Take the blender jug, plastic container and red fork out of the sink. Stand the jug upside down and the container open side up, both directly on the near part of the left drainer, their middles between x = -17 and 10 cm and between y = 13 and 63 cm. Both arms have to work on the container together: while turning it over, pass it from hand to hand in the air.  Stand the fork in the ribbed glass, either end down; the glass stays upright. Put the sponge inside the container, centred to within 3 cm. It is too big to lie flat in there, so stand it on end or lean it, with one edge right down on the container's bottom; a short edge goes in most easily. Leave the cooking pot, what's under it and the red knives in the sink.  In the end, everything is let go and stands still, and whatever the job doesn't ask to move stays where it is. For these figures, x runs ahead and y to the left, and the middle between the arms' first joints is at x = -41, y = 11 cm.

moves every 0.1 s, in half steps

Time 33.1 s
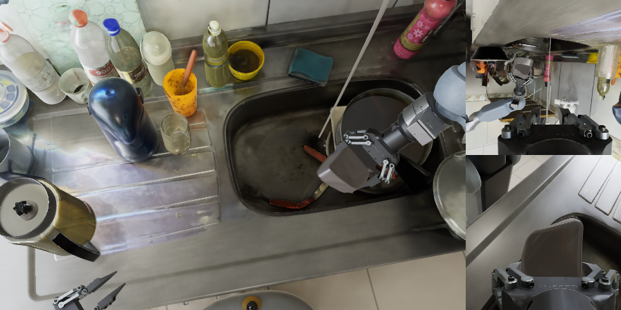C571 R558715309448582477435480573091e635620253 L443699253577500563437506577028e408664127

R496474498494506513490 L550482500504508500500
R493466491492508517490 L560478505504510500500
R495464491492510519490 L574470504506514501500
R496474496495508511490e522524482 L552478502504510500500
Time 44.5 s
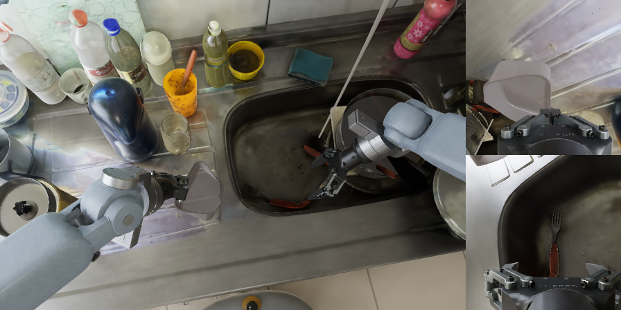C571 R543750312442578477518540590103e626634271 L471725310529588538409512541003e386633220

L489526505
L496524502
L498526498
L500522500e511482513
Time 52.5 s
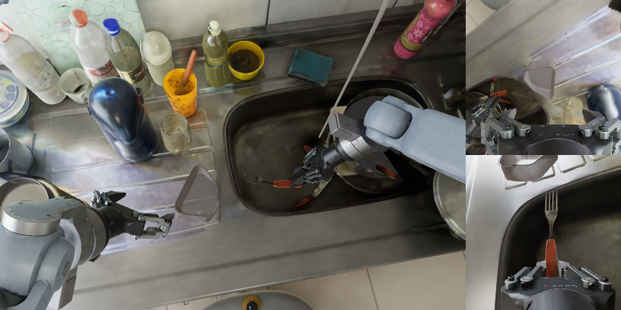C571 R532744313442579479498525597019e623633273 L460681286527588538409512539103e421584173

R484380534523490513490e539476458
R471382525526498517490
R463382522530504520490
R458384513532510522490
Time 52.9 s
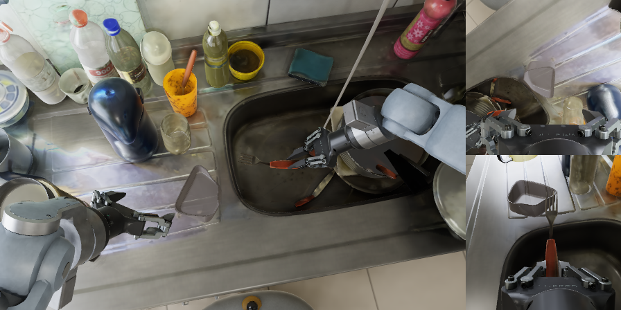C571 R528722319434575494497506600019e632630263 L460681286527588538409512539103e421584173

R456384511532512522490
R455384507532512522490
R453384507532512520490
R455384505532512520490
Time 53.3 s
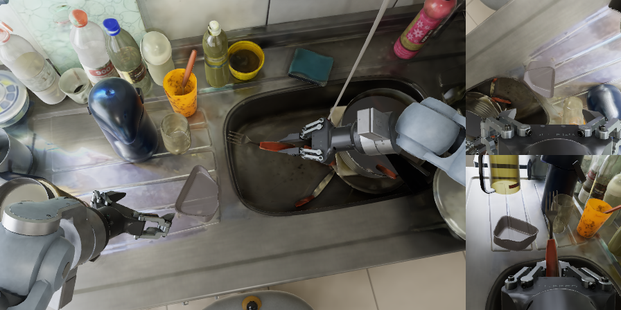C571 R520701322425564517508484598019e641631251 L460681286527588538409512539103e421584173

R455384507532512522490e531526459
R459388507530512522490e524526469
R459394505530510520490
R466410502526508517490
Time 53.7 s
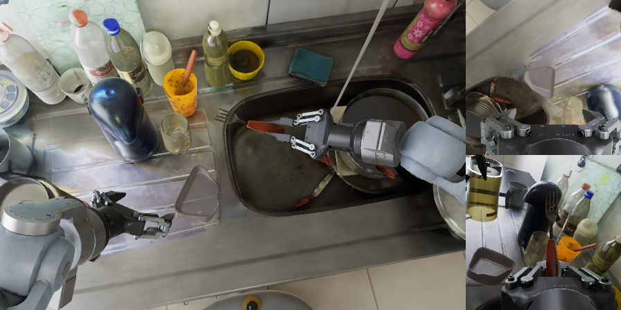C571 R512680324419547536520466592019e646635245 L460681286527588538409512539103e421584173

R472422501520506514490
R484456500537490494490
R492478501559472477490
R496492500577462465490
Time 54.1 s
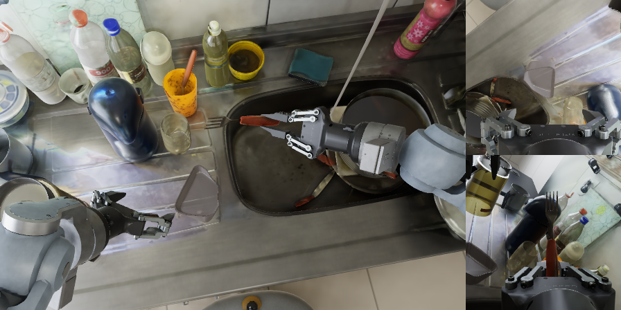C571 R510674324418541541506435576019e646634243 L460681286527588538409512539103e421584173

R500494502587458460490
R498494500589454458490
R498496498590454456490
R500492504591456458490e500504502
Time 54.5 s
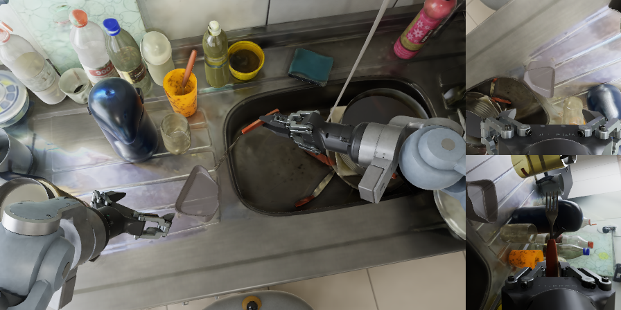C571 R510674324418540540462409515019e646633243 L460681286527588538409512539103e421584173

R500492504591456458490e502508502
R500492502589456458490
R498492500589454458490
R498490500579460465490
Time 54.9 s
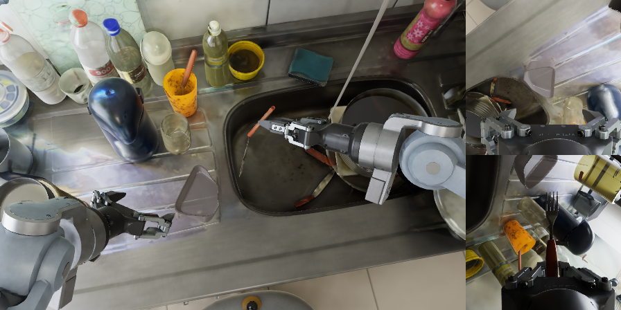C571 R510674324417540539444438445019e646634244 L460681286527588538409512539103e421584173

R498490502566466469490
R473492511544480483490
R448492518527492497490
R431498518520494498490
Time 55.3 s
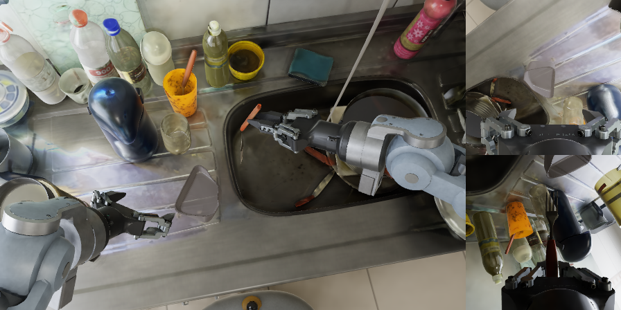C571 R503674326416537540447464423019e642630249 L460681286527588538409512539103e421584173

R429498520520492498490
R433496522520492498490
R433498522520494498490
R431496524520494498490
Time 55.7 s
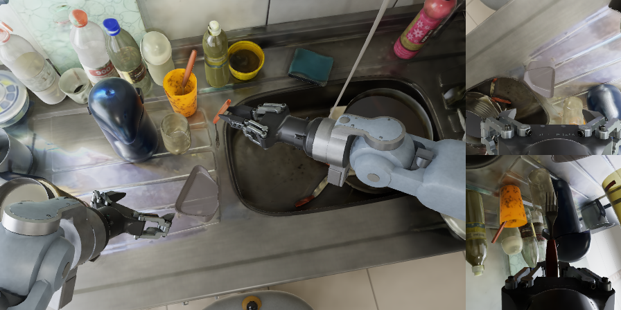C571 R489674329414532540451477416019e632625260 L460681286527588538409512539103e421584173

R427496524520494498490
R453496521514498500490
R454496517514496500490e464502536
R449494520516496500490e459502538
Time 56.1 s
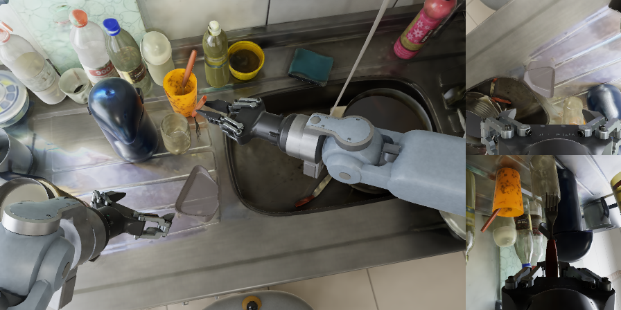C571 R478675333413529541454487412019e623623269 L460681286527588538409512539103e421584173

R446494518514496500490
R458494517512498499490
R472492515510498501490
R479492512508498501490
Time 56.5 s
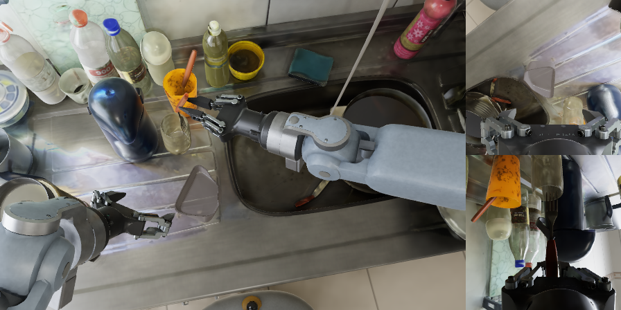C571 R471675335413526541456494410019e616623274 L460681286527588538409512539103e421584173

R479492512506498501490
R477492509506498501490
R481492510506500501490
R485492508
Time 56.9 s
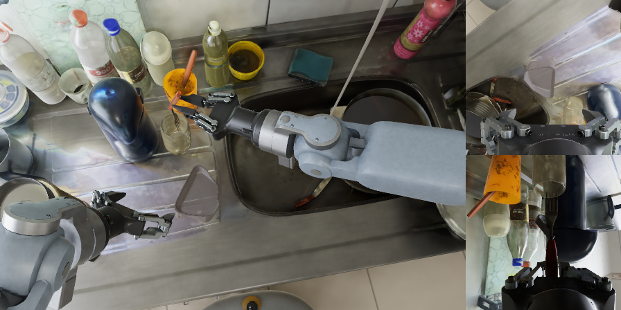C571 R468675336412525541457497410019e613623276 L460681286527588538409512539103e421584173

R485492506504500500490
R487490509506500501490
R487492507
R487492509504500500490
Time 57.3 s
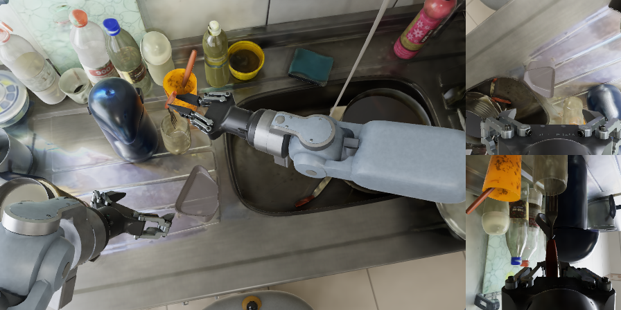C571 R465675336412525541458499409019e611622277 L460681286527588538409512539103e421584173

R489492507
R493490505
R498490504
R498490504
R496490504
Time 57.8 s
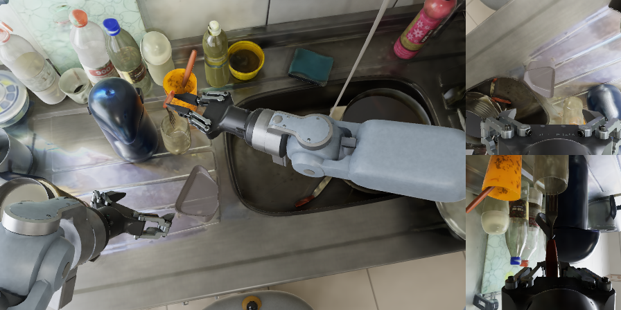C571 R465675336412525541458500409019e610622278 L460681286527588538409512539103e421584173

R496490504
R498494504
hold
hold
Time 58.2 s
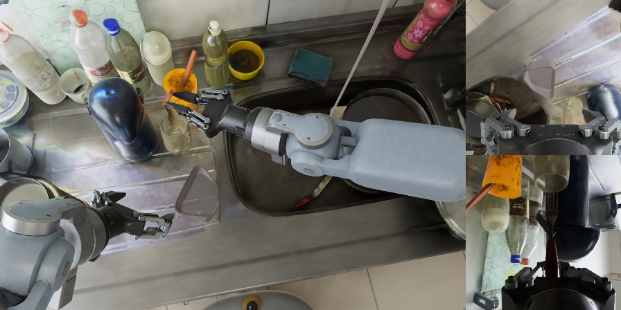C571 R464674337412524541458500409019e610622278 L460681286527588538409512539103e421584173

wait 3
R500516502
R500532504
R502560502
R504572502500498500490
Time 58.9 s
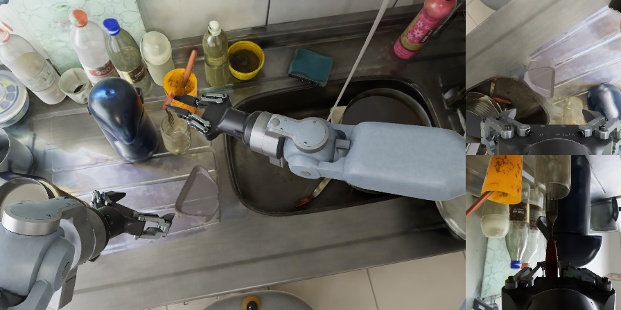C571 R464681337412523541458501409019e609625280 L460681286527588538409512539103e421584173

R502582500
R502578502
R502560500
R504550502
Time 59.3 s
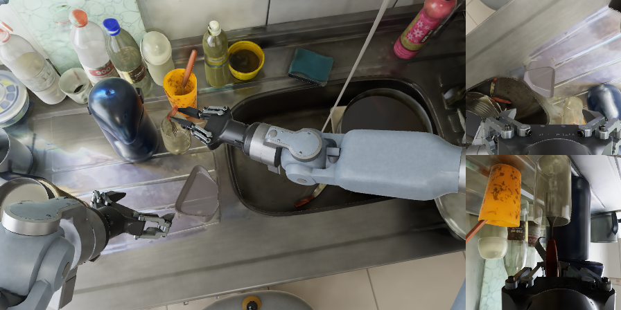C571 R464693338411523540459500409019e606631284 L460681286527588538409512539103e421584173

R502544500
R502544500
R502536500
R502524500
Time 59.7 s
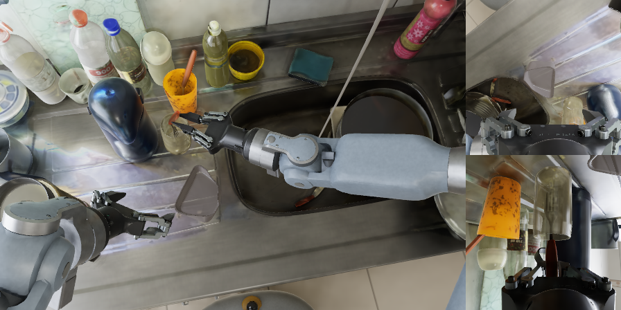C571 R464700338411523540459500409019e605634285 L460681286527588538409512539103e421584173

R502520500
R502518500
R504520500
R502518500
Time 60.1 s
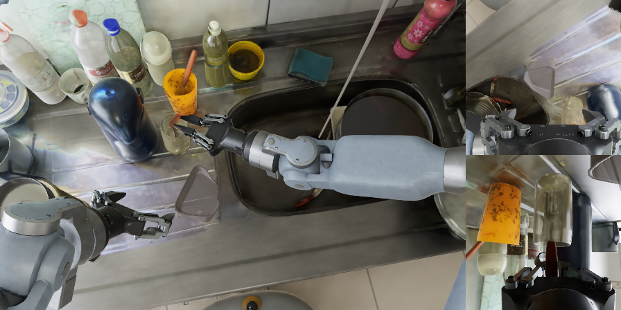C571 R464703338411523540459500409019e604636286 L460681286527588538409512539103e421584173

R502516500
R502516498
R502514500
R502514498
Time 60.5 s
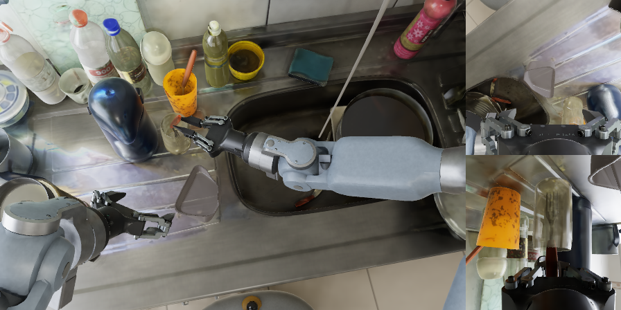C571 R464705338411523540459500409019e603637287 L460681286527588538409512539103e421584173

R502510500
R502508500
hold
hold
R500504498
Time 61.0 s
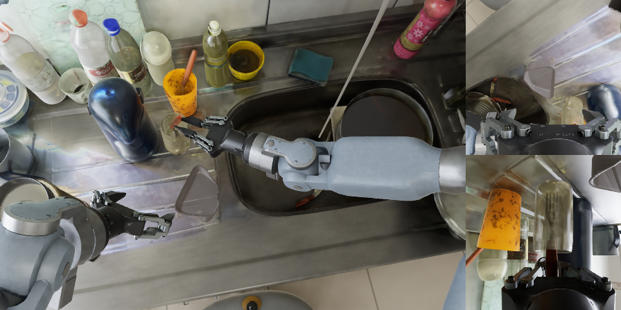C571 R464706338412523540458500409019e603637287 L460681286527588538409512539103e421584173

hold
hold
hold
R500500498500500500540
R500500500500500500540
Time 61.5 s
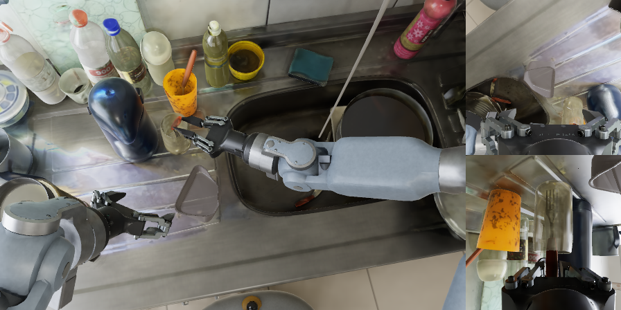C571 R464706338411523540459500409033e603637287 L460681286527588538409512539103e421584173

R500500500498500500540
R500500500498500500540
R500498500500500500540
R500498500500500500536
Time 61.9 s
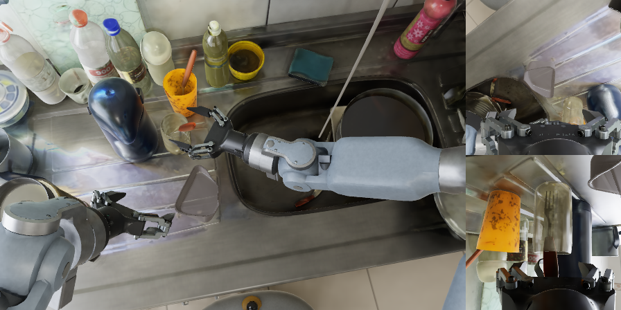C571 R464706338412524540459500409083e603637287 L460681286527588538409512539103e421584173

R500498500500500500521
R500498500500500500508
hold
hold
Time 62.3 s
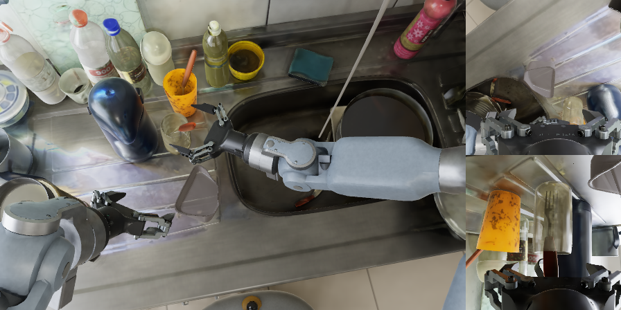C571 R464706338412524540459500409103e604637287 L460681286527588538409512539103e421584173

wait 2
R506498497
R511496495
R530490487
R549488479
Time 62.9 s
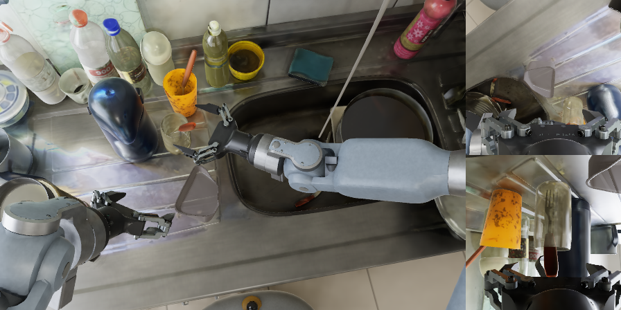C571 R468704336412523541458500409103e607636284 L460681286527588538409512539103e421584173

R564490483498500498500
R570494488496500496500
R559496495499500494500
R555504510499498492500
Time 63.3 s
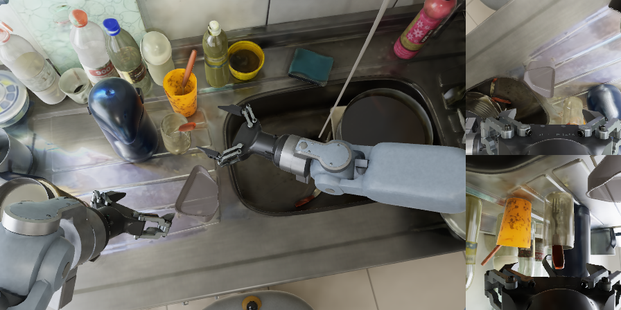C571 R481703334412527540459500409103e618633277 L460681286527588538409512539103e421584173

R560512521495496489500
R566514536495500489500
R561514543497502490500
R561520545497500488500
